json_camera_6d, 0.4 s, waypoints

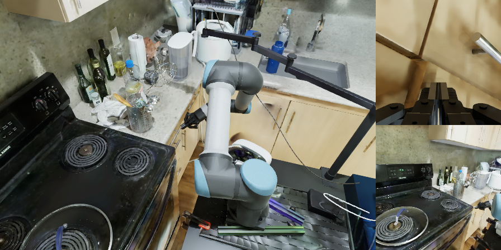R -29 9 1518, -82 55 16, 44 78 -44, 1. Camera 1109, 0 -71 -71
{"arm": {"position": [-0.029, 0.009, 1.518], "rotation": [0.370, 0.290, 0.883, 0.442, 0.781, -0.442], "gripper": 0.001}}

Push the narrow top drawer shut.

{"arm": {"position": [-0.036, 0.010, 1.519], "rotation": [0.349, 0.290, 0.891, 0.450, 0.783, -0.431], "gripper": 0.000}}
